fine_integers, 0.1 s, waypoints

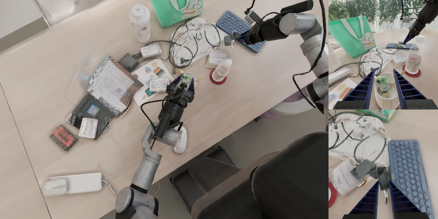R 490 -482 76, 54 18 -82, 31 -95 0, 25. L 438 -126 139, 55 -82 -15, -83 -56 -4, 47. Camera 248 114 928, 15 -10 -98, -53 -85 0
48965,-48176,7592,-28749,-4544,-9045,2534,43810,-12581,13870,17608,-9782,15510,4710

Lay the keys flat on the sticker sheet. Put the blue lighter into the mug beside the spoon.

48941,-48163,7580,-28710,-4666,-9048,1686,43650,-12262,14897,17604,-9673,15507,4780
